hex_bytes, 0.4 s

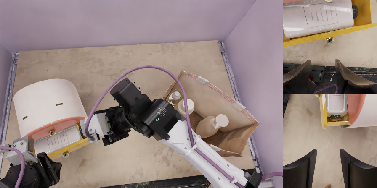R -81 591 103, -74 65 -17, -36 -17 92, 46. L -256 639 -15, 1 79 61, 95 -19 24, 45. Camera 852, 5 93 35, 100 -5 0

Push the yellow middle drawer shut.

8008008008008008007B966C9208ED80595288A7BC
